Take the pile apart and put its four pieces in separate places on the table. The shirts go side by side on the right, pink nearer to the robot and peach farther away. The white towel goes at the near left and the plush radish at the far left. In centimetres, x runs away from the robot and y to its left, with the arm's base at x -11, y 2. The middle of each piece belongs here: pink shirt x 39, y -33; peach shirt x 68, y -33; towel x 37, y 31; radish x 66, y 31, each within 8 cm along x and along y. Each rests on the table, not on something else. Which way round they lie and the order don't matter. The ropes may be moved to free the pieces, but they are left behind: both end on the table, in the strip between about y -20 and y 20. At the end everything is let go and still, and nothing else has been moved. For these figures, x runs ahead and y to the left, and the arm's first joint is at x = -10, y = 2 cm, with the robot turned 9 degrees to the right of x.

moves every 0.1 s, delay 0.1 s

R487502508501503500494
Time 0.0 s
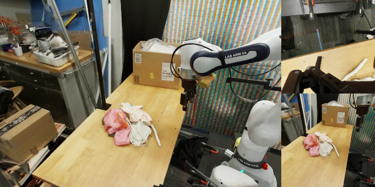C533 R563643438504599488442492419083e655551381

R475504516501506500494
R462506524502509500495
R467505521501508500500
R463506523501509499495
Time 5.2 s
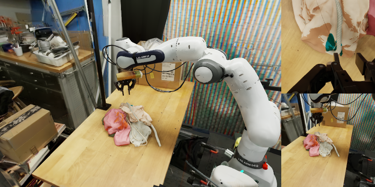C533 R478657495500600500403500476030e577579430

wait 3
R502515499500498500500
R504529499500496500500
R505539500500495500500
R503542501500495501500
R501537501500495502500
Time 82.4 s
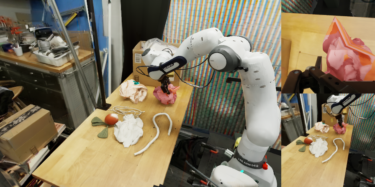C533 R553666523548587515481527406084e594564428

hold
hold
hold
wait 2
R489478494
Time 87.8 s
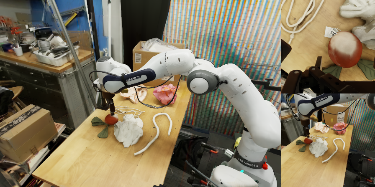C533 R456672469499600503532503405084e567588423

R499504498496501499500
R498504498496501499500
R498503498496501500500
R498501499497501501500
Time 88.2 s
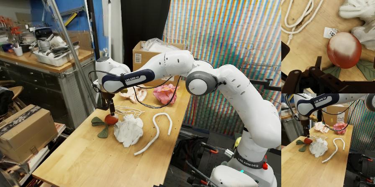C533 R456673469501600501532501405084e566589424

hold
hold
R501498499
R501499498
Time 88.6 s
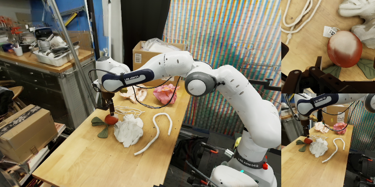C533 R455673469500600500531500405084e565590425

R501499498
hold
hold
R502499500
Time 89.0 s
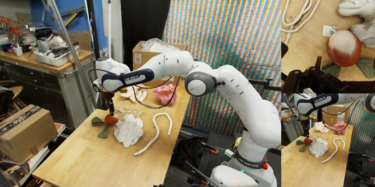C533 R455673469500600499531499405084e566590425

R502499500
R502499500
R502499500
R502499500
R502500500
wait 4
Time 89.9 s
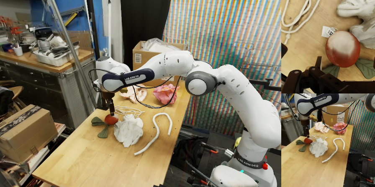C533 R456673468500600499532499405084e566590425

hold
R498500502
hold
hold
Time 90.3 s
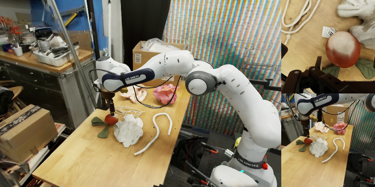C533 R456673469500600499531500405084e566589425

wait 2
R499514499500498500500
R498525498
R498533498500496499500
R498529499500497499500
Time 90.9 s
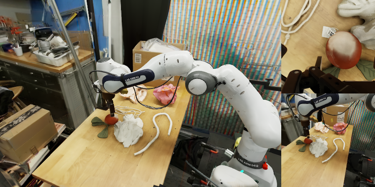C533 R456677468500600499532499405084e566590425

R497527500
R496523500
R496521501
R497519501
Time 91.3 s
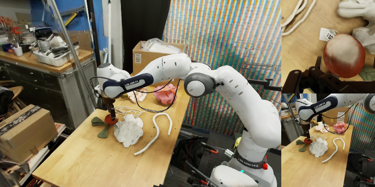C533 R456683468500600499533499406084e565592425

R497517501
R497515502
R497513502
R497513502
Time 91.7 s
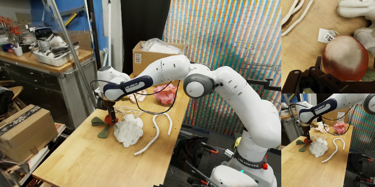C533 R456687468500600499533499406084e564593425

R497514502
R497513502
R497511502
R497508502
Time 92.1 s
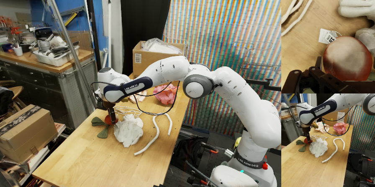C533 R456689468500600499533499406084e564594425

R497506502501499500460
R497505502501499500460
R497505502501499500460
R498504502501499500460
